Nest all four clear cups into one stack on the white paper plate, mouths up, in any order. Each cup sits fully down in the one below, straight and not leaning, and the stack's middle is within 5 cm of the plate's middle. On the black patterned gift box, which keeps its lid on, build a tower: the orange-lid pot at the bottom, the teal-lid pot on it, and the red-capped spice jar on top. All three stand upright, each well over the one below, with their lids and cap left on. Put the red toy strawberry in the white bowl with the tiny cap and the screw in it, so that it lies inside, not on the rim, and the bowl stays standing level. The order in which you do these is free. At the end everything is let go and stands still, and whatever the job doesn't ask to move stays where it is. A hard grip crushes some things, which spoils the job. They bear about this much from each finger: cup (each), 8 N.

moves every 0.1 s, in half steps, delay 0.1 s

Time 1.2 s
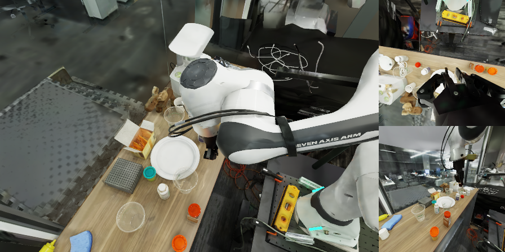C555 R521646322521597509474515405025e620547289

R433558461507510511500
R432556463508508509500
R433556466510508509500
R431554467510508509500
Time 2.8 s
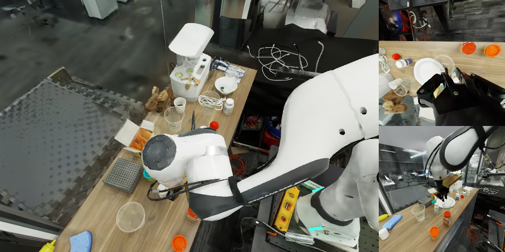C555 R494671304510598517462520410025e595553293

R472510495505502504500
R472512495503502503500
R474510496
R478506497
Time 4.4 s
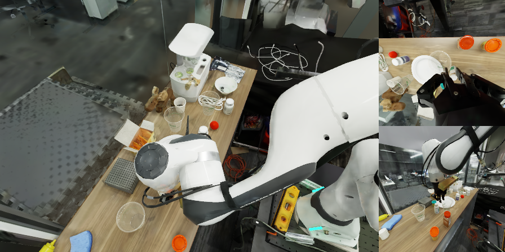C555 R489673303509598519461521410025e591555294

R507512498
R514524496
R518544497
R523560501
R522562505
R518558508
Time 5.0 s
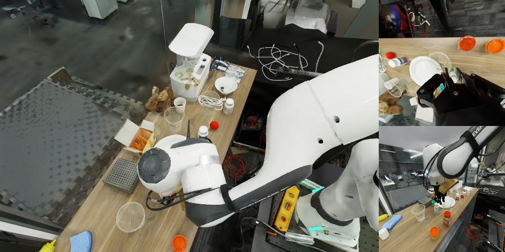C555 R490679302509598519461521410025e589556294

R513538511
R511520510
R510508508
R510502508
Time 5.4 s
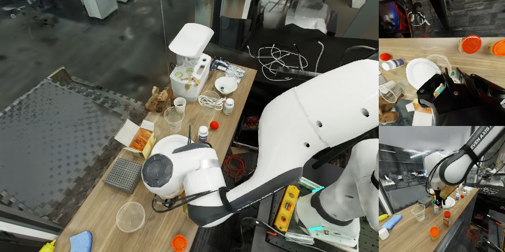C555 R491685302509598519461521410025e587557295

R510500508
R511500506
R511500506
R509500505
R508496502501500503476
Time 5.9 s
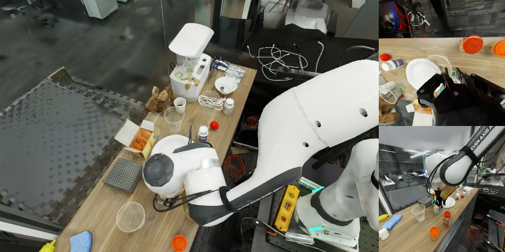C555 R492685303509598518461521410025e587557295

R506494502501500503476
R504492499501500503479
R503494499500500500489
R500496500
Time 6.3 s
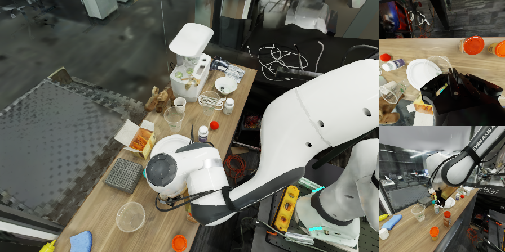C555 R492685303508598519461521410003e588556295

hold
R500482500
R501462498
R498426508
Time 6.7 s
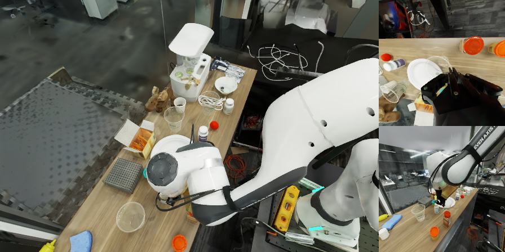C555 R492684304508598519460521411002e589556295

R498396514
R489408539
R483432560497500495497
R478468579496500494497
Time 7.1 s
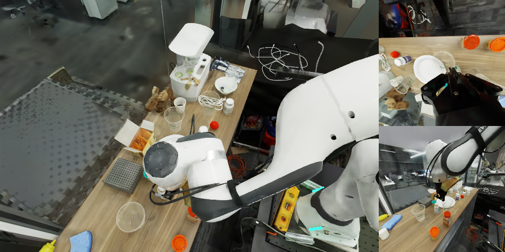C555 R491672307506598521459522411002e594554294

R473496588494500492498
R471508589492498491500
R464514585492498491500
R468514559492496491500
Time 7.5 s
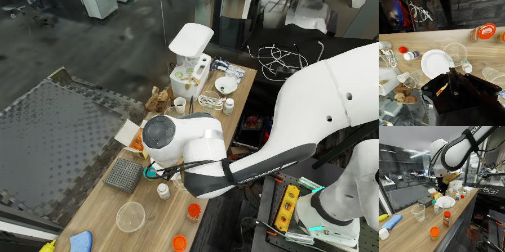C555 R489668320505597522458522412000e594554296

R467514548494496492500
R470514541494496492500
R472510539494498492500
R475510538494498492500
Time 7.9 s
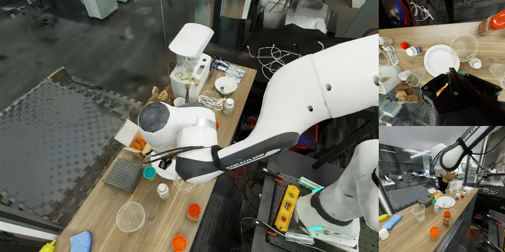C555 R485669329506598521459521412000e590556299

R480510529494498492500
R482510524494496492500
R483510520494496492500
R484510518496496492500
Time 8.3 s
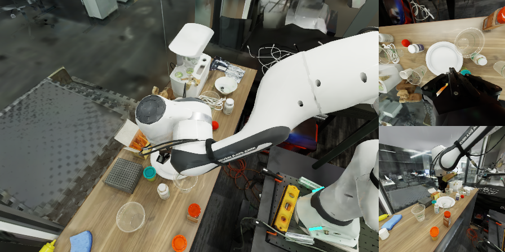C555 R484669333506598521458521412000e589557301

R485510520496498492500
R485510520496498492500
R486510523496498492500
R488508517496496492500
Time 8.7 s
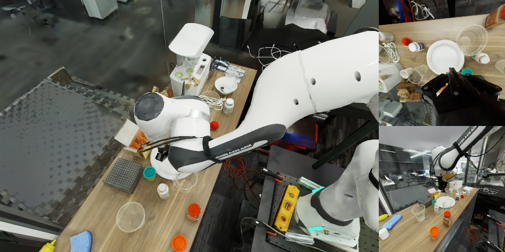C555 R483669335506598521458521412000e587557301

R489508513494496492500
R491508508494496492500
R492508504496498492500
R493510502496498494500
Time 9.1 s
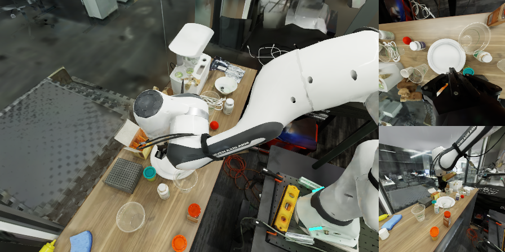C555 R482669337506598521459521411000e587558302

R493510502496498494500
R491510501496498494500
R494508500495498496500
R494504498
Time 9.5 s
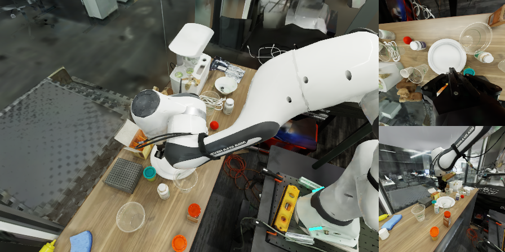C555 R482670338508598521460522411000e585559303

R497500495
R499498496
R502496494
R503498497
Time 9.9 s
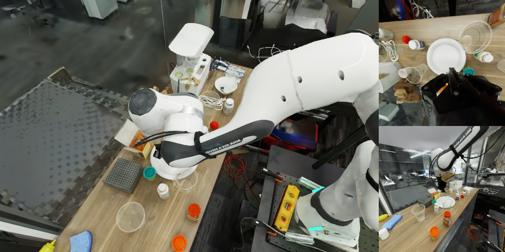C555 R481671338509598519461521410000e584560303

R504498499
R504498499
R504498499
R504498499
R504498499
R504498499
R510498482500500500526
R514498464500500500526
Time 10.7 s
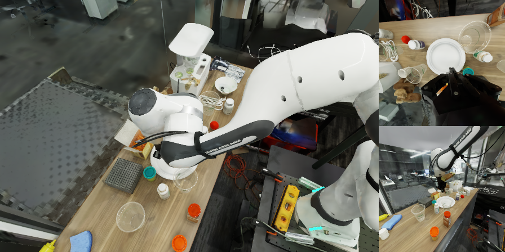C555 R481671337508598519461520410001e584560303

R522498438500500500523
R529498419502502501514
R532498407502504501505
R536498402
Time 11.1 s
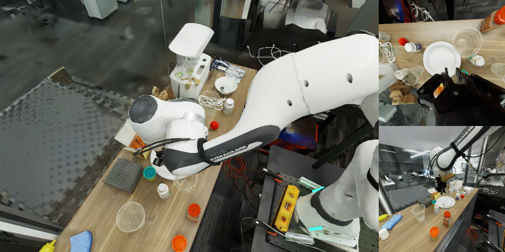C555 R482671330509598518462520410026e586558301

R536498402
R535498411
R527498435
R524498445
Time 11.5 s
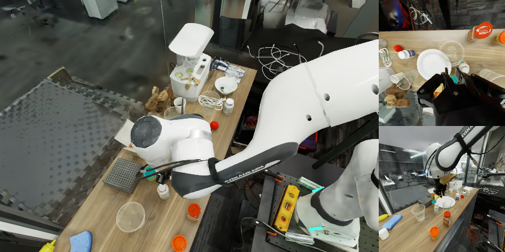C555 R486671315509598518462520410025e589556297

R521498454
R518500458
R516500459
R512500470
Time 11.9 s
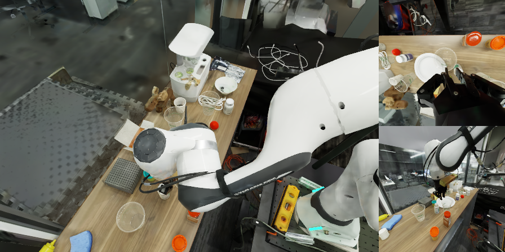C555 R489671308510598518462520410025e591555295

R509500473
R507500477
R507500477
R506498477
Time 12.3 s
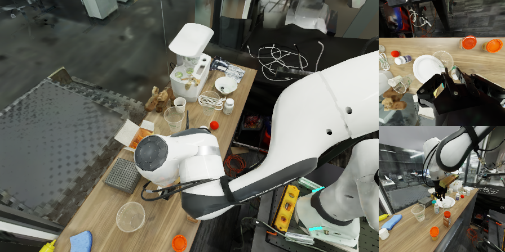C555 R490671305510598518462520410025e592554294

R506498475
R506498477
R506498483
R504498489
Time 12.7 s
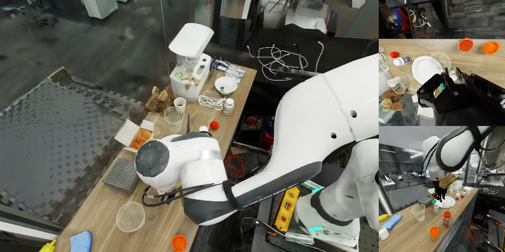C555 R491671302510598518462520410025e593554293

R502498492
R502500494
R502500494
R502500494
R499500496
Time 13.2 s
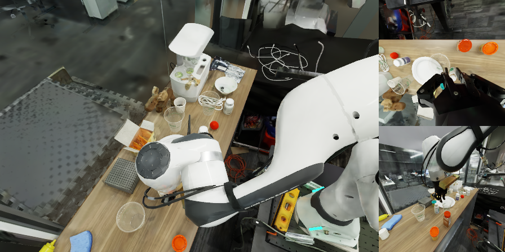C555 R491671301510598518461521410025e593554293

hold
hold
R497500503
R497502503
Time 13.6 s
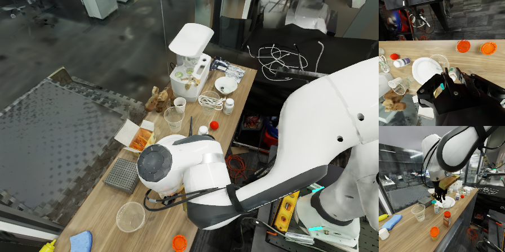C555 R492671300509598518460521411025e594553293

R497502503
hold
hold
hold
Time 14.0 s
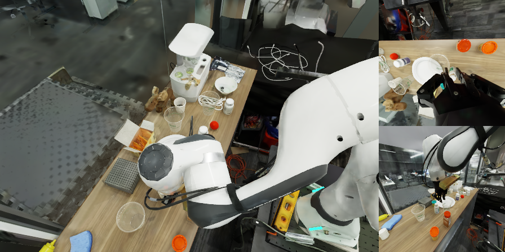C555 R491671301508598518460520411025e594553293

R500518506
R501534511
R501550515
R501556517
R499556516
R497548516
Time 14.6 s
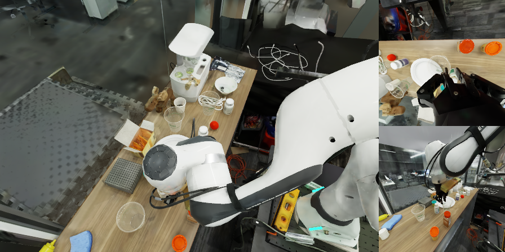C555 R493676302508598518459519411025e593554293

R494534511
R492528510
R492524510
R494526511
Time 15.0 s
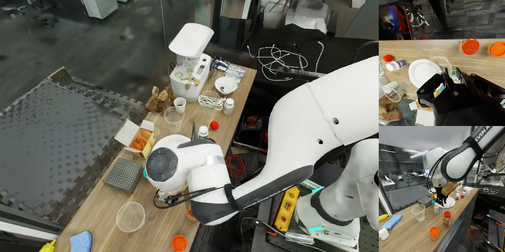C555 R493681303508598517460519410025e590555294

R494528511
R494528511
R494524511
R493520508
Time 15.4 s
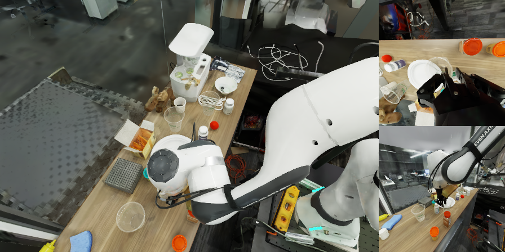C555 R493683303508598517460519411025e589555294

R493514508
R494512506
R494510506
R493510508
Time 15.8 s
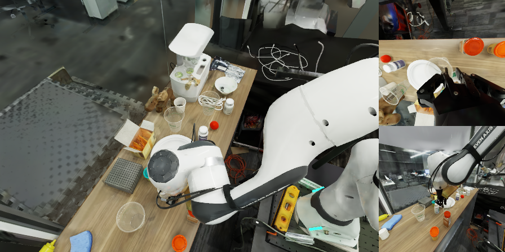C555 R493684304508598518460519411025e589556295

R494510506
R494508504
R494504504
R493500502500500500476
